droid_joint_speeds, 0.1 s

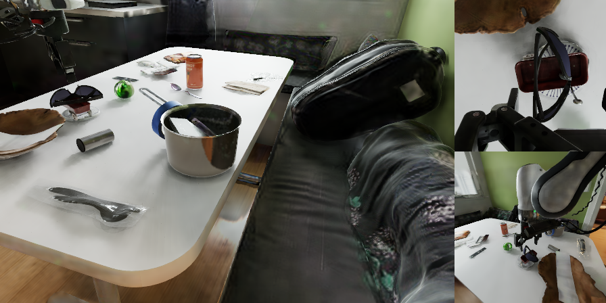R joints 28 31 2 -107 -7 143 43, 567 322 117, 7 -2 -100, 15 99 -1, 88. Camera 272 -507 356, 66 56 -50, 66 -75 4

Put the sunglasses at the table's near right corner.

[0.01, 0.21, -0.02, 0.06, -0.01, 0.16, 0.01, 0.00]
